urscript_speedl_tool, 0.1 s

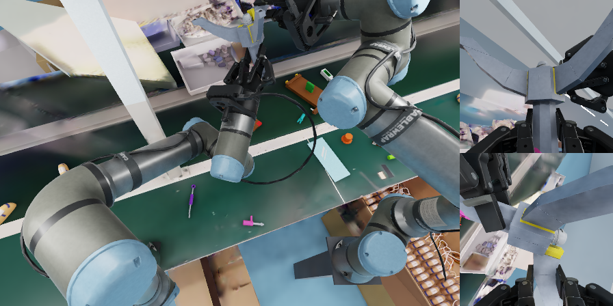R 70 371 575, -65 47 60, -54 -84 8, 31. L 55 439 512, 24 -33 91, 81 -45 -37, 32. Camera 1008, -2 89 46, 100 2 0

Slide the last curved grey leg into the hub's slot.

speedl(in_tool([0.006, -0.012, 0.002, 0.00, 0.00, 0.00]), a=5) # right
rq_move(255) # right
speedl(in_tool([0.000, 0.000, 0.000, 0.00, 0.00, 0.00]), a=5) # left
rq_move(255) # left
